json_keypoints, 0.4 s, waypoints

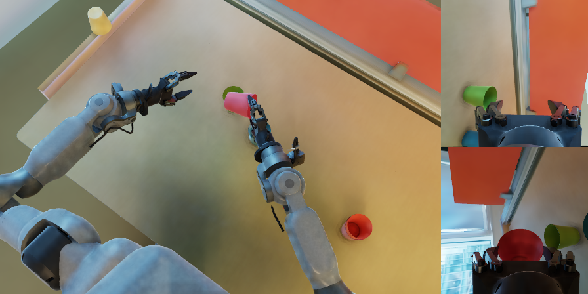R 583 166 228, 59 73 -35, -21 -29 -94, 75. L 547 356 225, 87 -36 -33, 35 -3 94, 80. Camera 117 -59 1322, 27 19 -94, 58 -81 0
{"right": {"points": [512.2, 78.9, 270.1, 592.8, 179.8, 272.1, 572.9, 152.7, 183.3]}, "left": {"points": [442.7, 398.5, 264.5, 564.7, 354.4, 271.3, 530.2, 357.2, 177.8]}}

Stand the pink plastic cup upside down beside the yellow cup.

{"right": {"points": [519.7, 109.3, 264.2, 600.6, 206.1, 265.1, 581.8, 190.9, 190.7]}, "left": {"points": [440.9, 373.0, 262.5, 562.2, 328.2, 276.7, 529.8, 323.2, 181.7]}}
